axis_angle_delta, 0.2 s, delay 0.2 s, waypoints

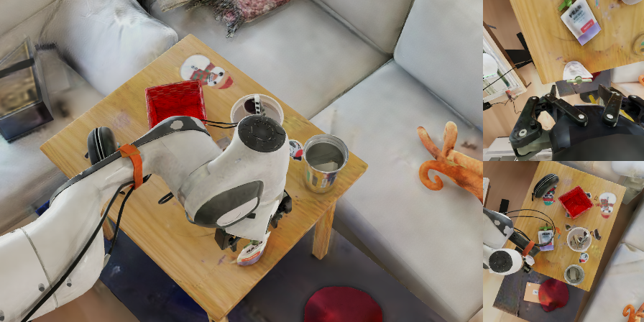R 508 -204 159, -4 2 -100, 92 -40 -4, 88. Camera 134 -441 1180, 42 29 -86, 57 -82 0

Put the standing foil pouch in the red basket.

position: 1.1 0.0 0.2; rotation: -0.49 -0.83 -0.26 2.3; gripper: 8.8
